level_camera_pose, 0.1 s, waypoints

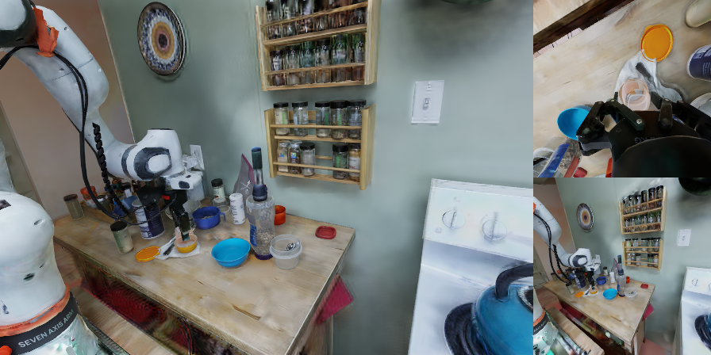R -317 457 756, -2 100 -1, -54 0 84, 75. Camera 519, -3 35 94, 100 9 0
R421614439498600499446500584075

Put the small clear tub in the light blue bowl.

R421614440500600500446500584075
